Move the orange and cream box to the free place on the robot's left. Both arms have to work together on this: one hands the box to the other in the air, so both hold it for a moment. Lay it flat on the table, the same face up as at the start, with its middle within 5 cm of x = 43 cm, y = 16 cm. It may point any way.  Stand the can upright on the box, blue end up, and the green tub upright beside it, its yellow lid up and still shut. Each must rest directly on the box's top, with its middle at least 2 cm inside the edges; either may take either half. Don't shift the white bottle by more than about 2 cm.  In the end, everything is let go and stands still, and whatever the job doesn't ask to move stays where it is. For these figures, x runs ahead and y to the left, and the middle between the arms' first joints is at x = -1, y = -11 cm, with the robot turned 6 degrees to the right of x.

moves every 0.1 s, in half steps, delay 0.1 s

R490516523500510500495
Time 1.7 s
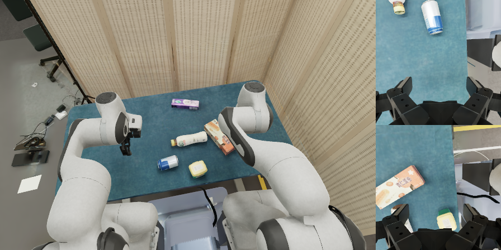C557 R554723376499600497505497400085e563635261 L430721366501600499506499400085e439636249

R480534545500520500495
R470552566500528500500
R472548556498524500500
R471552562496526499495
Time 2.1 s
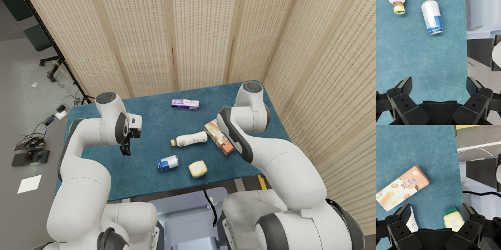C557 R552727382499600499496499400080e562633267 L430721366501600499506499400085e439636249

R469554570496530499495
R466558579498534502500
R473546562496526501500
R472550564496526501495
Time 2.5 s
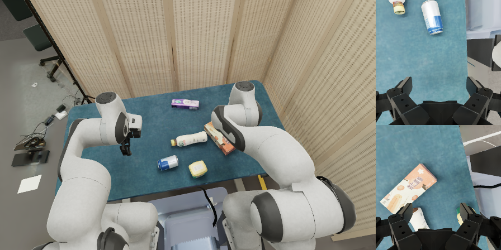C557 R549732389500600500485500401075e561630277 L430721366501600499506499400085e439636249

R471554570496530501495
R465558581498534502500
R472548564498526502500
R470554566498526502494
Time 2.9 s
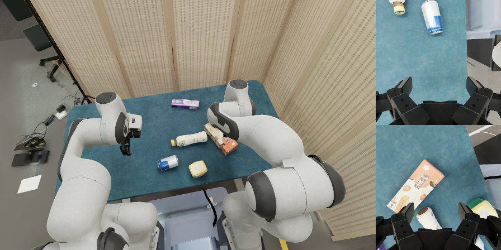C557 R545738398500600500472500404070e559628289 L430721366501600499506499400085e439636249

R469556570498530502494
R466562579498534500500
R472550564498526500500
R472554568498526500495
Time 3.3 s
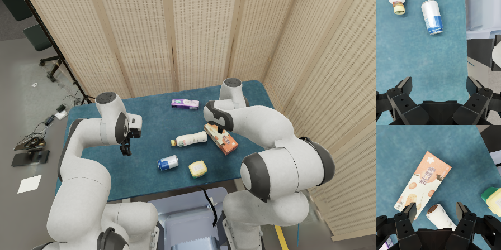C557 R540745407499600500458499409063e558628303 L430721366501600499506499400085e439636249

R475556573498528500495
R474562581498532498500
R478552565498524498500
R476556569498524498495
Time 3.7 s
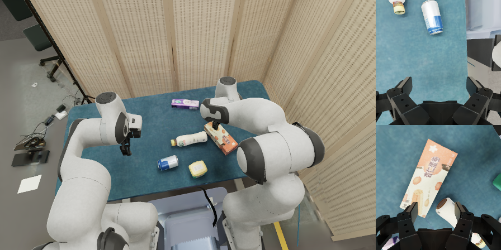C557 R537752416499600500447499415058e557630315 L430721366501600499506499400085e439636249

R473560572498528498495
R469564582500532498500
R474552565500524498500
R470558568498524498495
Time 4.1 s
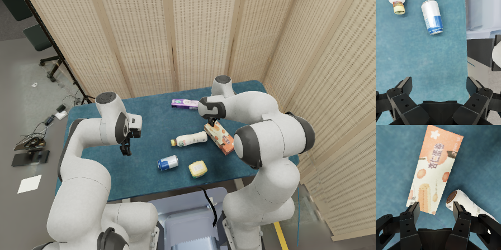C557 R534758424499600500436499423053e557633326 L430721366501600499506499400085e439636249

R467560571498528498495
R464562577500530498500
R470554566500524498500
R477552561500520498495
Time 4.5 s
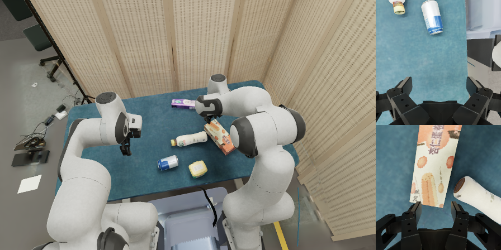C557 R529764433499600499427499432048e556638336 L430721366501600499506499400085e439636249

R482546554500520498495
R485542550500518498500
R486538546500516498500
R487534540501514496500
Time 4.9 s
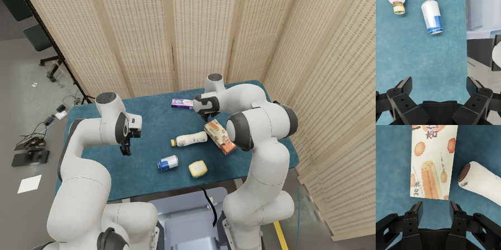C557 R527768438499600499422498438043e554642342 L430721366501600499506499400085e439636249

R490530535501512496500
R491528531501510496500
R493526527501508496500
R494526525501508496500
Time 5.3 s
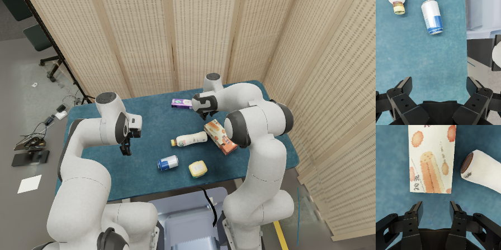C557 R526771442499600499419499442043e553645346 L430721366501600499506499400085e439636249

R494526525501508496500
R497522520501506496500
R497520516
R500516512
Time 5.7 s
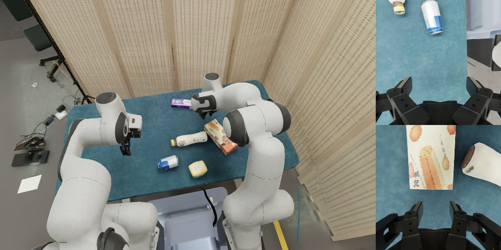C557 R525772444499600500417499444043e553646348 L430721366501600499506499400085e439636249

R500514510
R501512508
R501512508
R499512506
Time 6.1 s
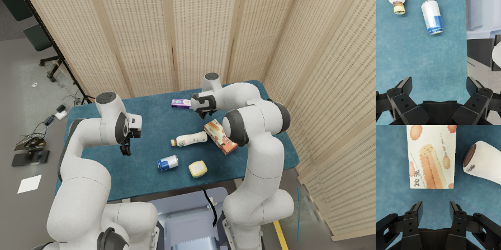C557 R525773444500600500417500444043e553647348 L430721366501600499506499400085e439636249

R499510506
R499506504
hold
hold
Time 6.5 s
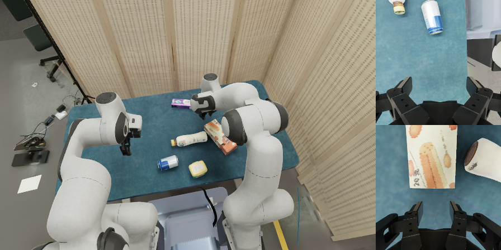C557 R525774445501600500417500445043e552648349 L430721366501600499506499400085e439636249

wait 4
R503516505
R506532513
R504554513
R502572511
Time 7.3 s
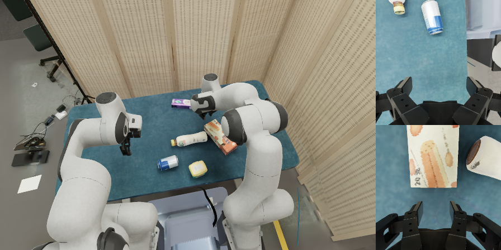C557 R525777446501600500417501445043e552649351 L430721366501600499506499400085e439636249

R503578505
R502578500
R510554488
R518532479
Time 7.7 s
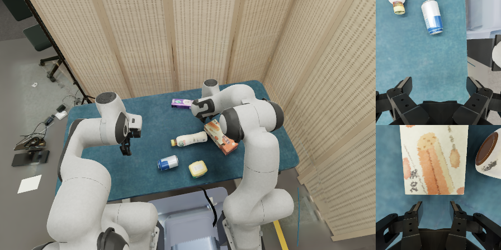C557 R526788445501600500417500445043e552653355 L430721366501600499506499400085e439636249

R534512457500504500500
R548500437500508500500
R559492421500510502500
R565486408500512502500
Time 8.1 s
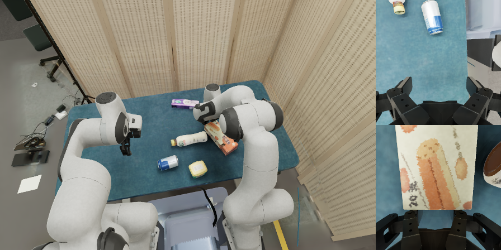C557 R531791441501600500416501446043e552653355 L430721366501600499506499400085e439636249

R567482398500514502500
R565482394500514502500
R562482391499514504500
R558484390499514504500
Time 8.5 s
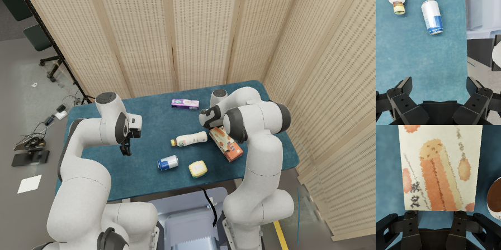C557 R540791431502600501413502451043e555648350 L430721366501600499506499400085e439636249

R556484390497514504500
R556484388497514504500
R554486388499514504500
R554486388499514504500
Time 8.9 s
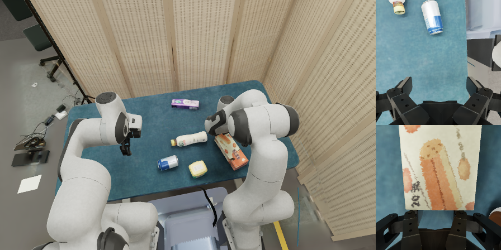C557 R548791419502600500410501457043e557643344 L430721366501600499506499400085e439636249

R540486412500510502500
R537486419500508502500
R531486426500508502500
R529488428499508504500
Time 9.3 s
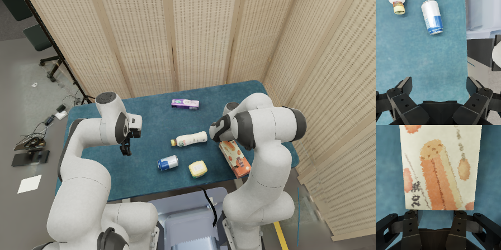C557 R553790409502600500408502461043e559639338 L430721366501600499506499400085e439636249

R523488439499506504500
R522488445499506504500
R519490449
R519492451
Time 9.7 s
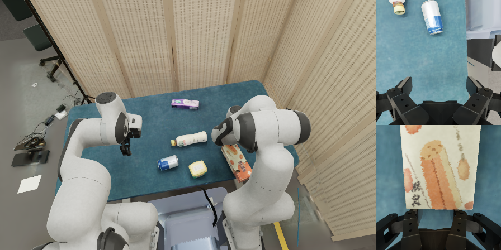C557 R556790404501600500407501464043e560637335 L430721366501600499506499400085e439636249

R519492452500502502500
R518492454
R518492456500502502500
R516494456
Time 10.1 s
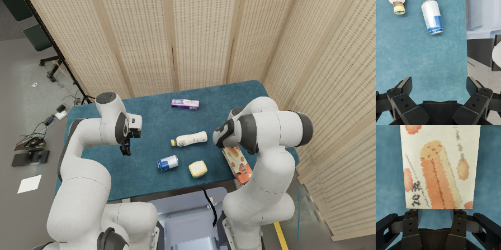C557 R558790401501600500406501465043e560636333 L430721366501600499506499400085e439636249

R516494456
R515494462
R512494468
R509494473
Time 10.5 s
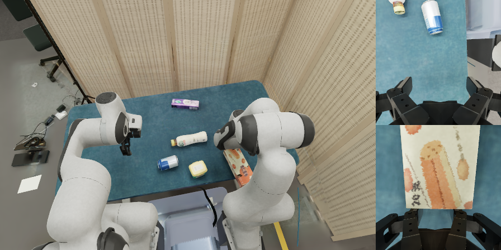C557 R559790399501600500406501466043e560636332 L430721366501600499506499400085e439636249

R508494475
R508496475
R508496475
R508496479
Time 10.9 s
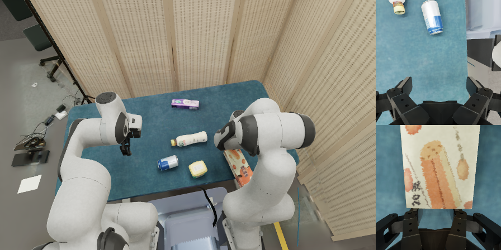C557 R559789398501600500406501466043e561635331 L430721366501600499506499400085e439636249

R505496485
R501496494
R496498499
R495498503
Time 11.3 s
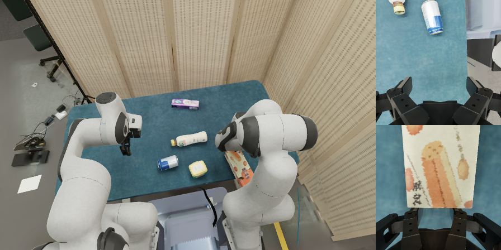C557 R560789395501600500406501466043e561635330 L430721366501600499506499400085e439636249

R495500505
R495500505
R497500506
R499500506
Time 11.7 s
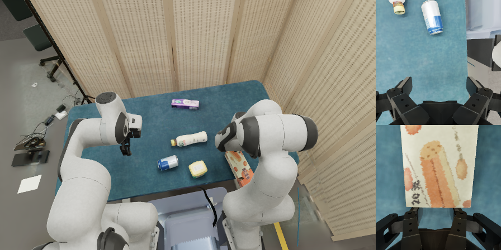C557 R560789395500600500406500465043e561634329 L430721366501600499506499400085e439636249

R499500504
R501500504
R499500504
R499500504
R499454508
R498408512500502502500
R510388492495504515500
R523380472495506528500
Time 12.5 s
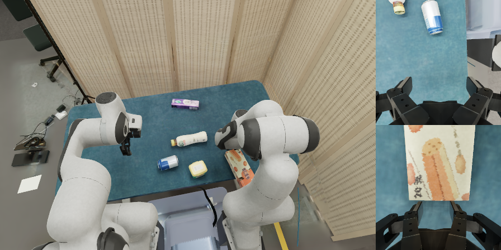C557 R560782397499600500406499467043e561632323 L430721366501600499506499400085e439636249

R540412446493508539507
R551446430494508546507
R555478418491508549509
R553496416491508551500
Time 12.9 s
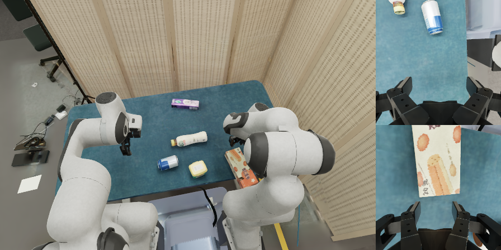C557 R565771393480598499406481472051e563629311 L430721366501600499506499400085e439636249

R549502419491508553507
R546502423493508554500
R545500427493508554508
R547502431493508554500
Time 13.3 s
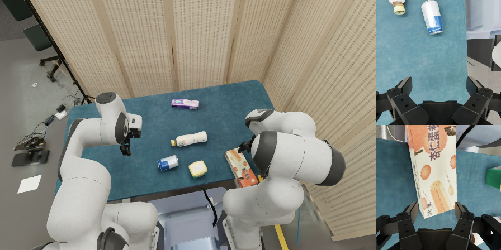C557 R573770381455589497413456478059e567629308 L430721366501600499506499400085e439636249

R550504438491508553507
R551508440491508553500
R555512441489508553507
R557514441489508553500
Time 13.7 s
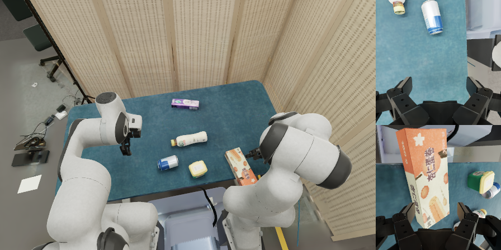C557 R580768370431572499429431484069e574631313 L430721366501600499506499400085e439636249

R559514439488506555506
R560516437488506555500
R562516438488506555506
R562518436486508554500
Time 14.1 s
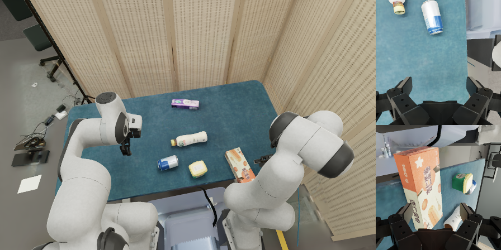C557 R588768361414551501449415489075e585637324 L430721366501600499506499400085e439636249

R560524437486506556508
R558530437486506556500
R549554440486504556505
R538570444486504554500
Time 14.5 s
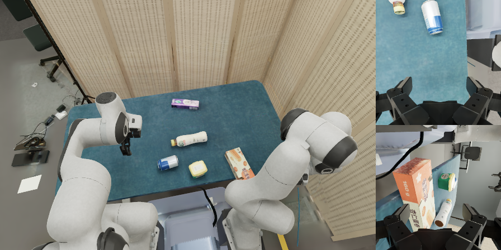C557 R595769353404528506472404494083e599649335 L430721366501600499506499400085e439636249

R525566460488500543500
R510566475490498535500
R502560488492496525500
R501552496494496521500
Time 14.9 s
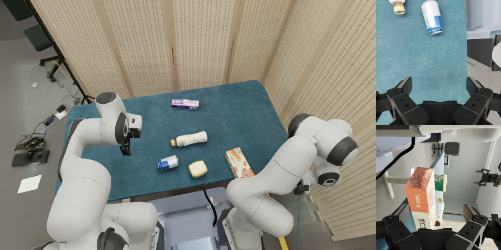C557 R597778348401511508489401497085e611664342 L430721366501600499506499400085e439636249

R501542496495496517500
R503536494493496515500
R504530490494498513500
R504526490494498511500
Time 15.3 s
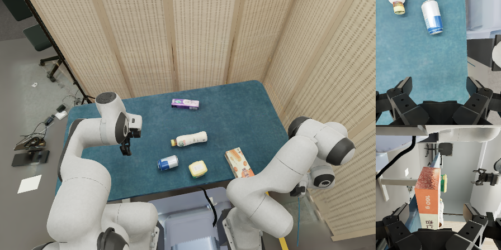C557 R596784349400506508494400498085e615671345 L430721366501600499506499400085e439636249

R504524490494498509500
R502522490494498509500
R502522490494498511500
R502518490494498509500
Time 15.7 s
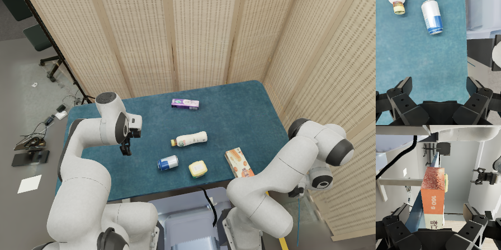C557 R596787349400504508496400498085e617675346 L430721366501600499506499400085e439636249

R504514489495498507500
R504508489495498507500
R506504489495498505500
R506502489495498505500
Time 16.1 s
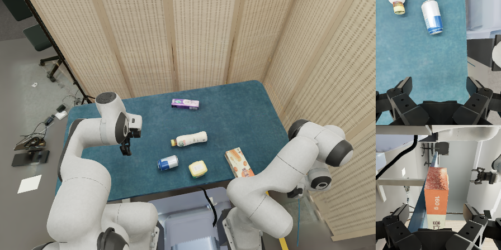C557 R596788349400502508498400498085e617677346 L430721366501600499506499400085e439636249

R504502490495498505500
R504504489495498505500
R502504490495496503500
R504502490
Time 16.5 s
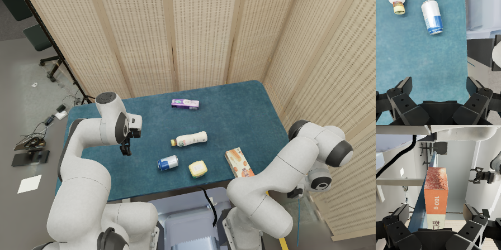C557 R596788349400500509500400499085e618678346 L430721366501600499506499400085e439636249

R503500492
R503496492
R503496494
R500496498
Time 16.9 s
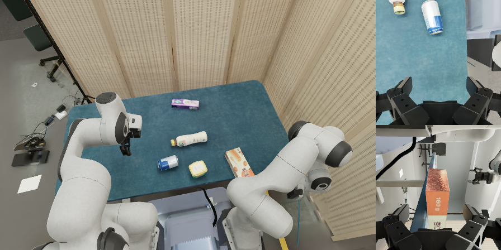C557 R596789348400500508500400499085e618680346 L430721366501600499506499400085e439636249

hold
R498496502
R498496502
R498496502
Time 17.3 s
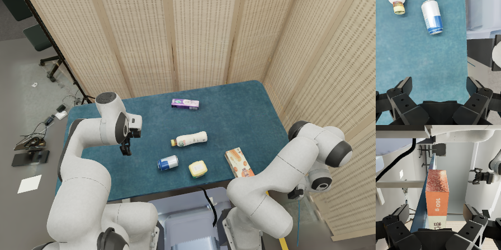C557 R596789348400500507500400500085e618680347 L430721366501600499506499400085e439636249

R498496502
hold
hold
hold
hold
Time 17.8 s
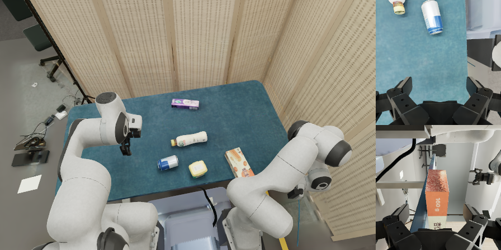C557 R596789348400500507500400500085e618679347 L430721366501600499506499400085e439636249

hold
hold
R496500497
R496500497
hold
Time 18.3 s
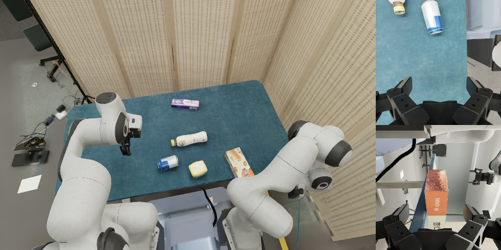C557 R596788348400500507500400500085e618679347 L430721366501600499506499400085e439636249

hold
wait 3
R479502502
R457502505
R459502505
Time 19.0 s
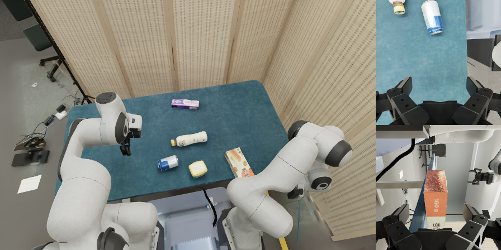C557 R595788347400499507501400501085e617679347 L430721366501600499506499400085e439636249

R450506507
R449508511
R451510516503504496500
R463510516505504497500
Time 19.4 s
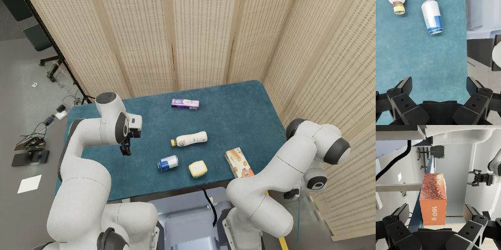C557 R588787347400498505502400502085e615677348 L430721366501600499506499400085e439636249

R467510514505504497500
R471510513505504495500
R473512514505506495500
R473512516505504495500
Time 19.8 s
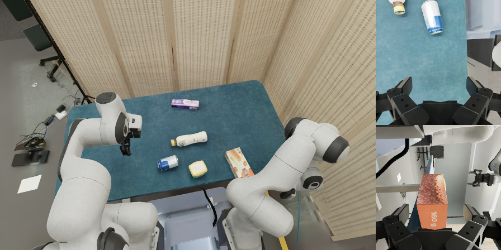C557 R585787347400498505502400503085e614676349 L430721366501600499506499400085e439636249

R473510516507504495500
R473512516507504495500
R475512514507504495500
R481512513505504497460
